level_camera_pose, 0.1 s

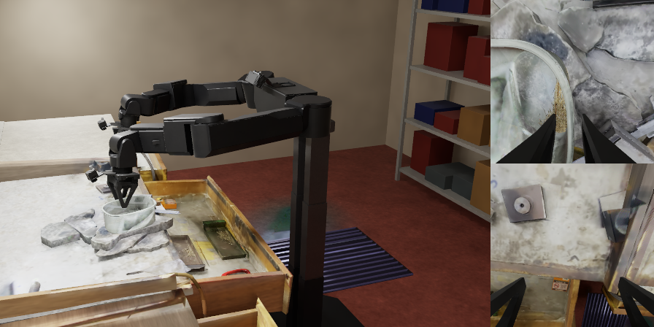R -433 629 1866, -20 98 -6, -46 -4 89, 99. L -356 653 1457, -4 98 -20, -59 14 80, 27. Base. Camera 739, 0 34 94, 100 0 0
R392657717480598494454496589099 L411663614496598480441514580027 B500500500

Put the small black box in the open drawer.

R389656717481598498437490577099 L411656616496598483441512580028
